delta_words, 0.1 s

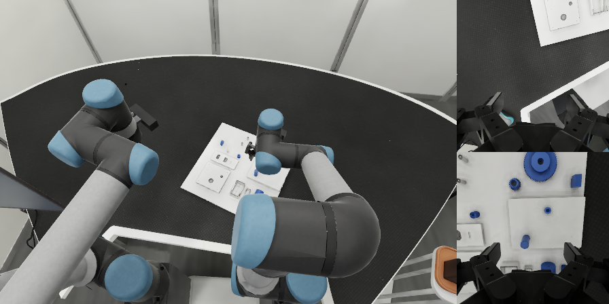R 121 941 514, 0 100 1, 88 1 -48, 85. L -286 724 417, 0 100 0, 74 0 -68, 85. Camera 1051, -1 86 52, 100 2 0

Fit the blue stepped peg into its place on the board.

R left 19 down 34 near 5 tipnear 1 ccw 2 L right 0
